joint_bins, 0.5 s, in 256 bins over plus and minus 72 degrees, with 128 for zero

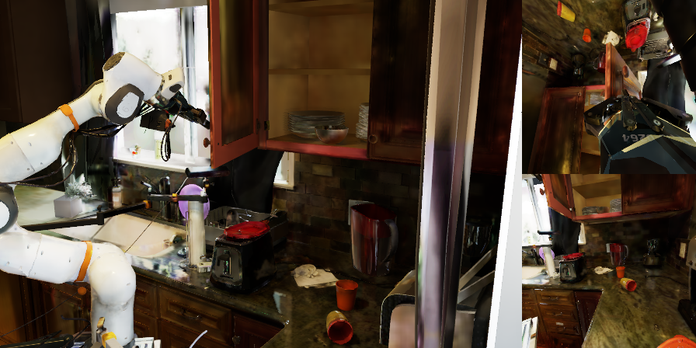R joints 17 -67 9 -131 17 121 -10, 273 213 637, 71 45 -55, -54 84 0, 0. Camera 224 -1252 810, 14 97 -22, 99 -14 0

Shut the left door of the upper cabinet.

131 141 117 129 127 138 116 0
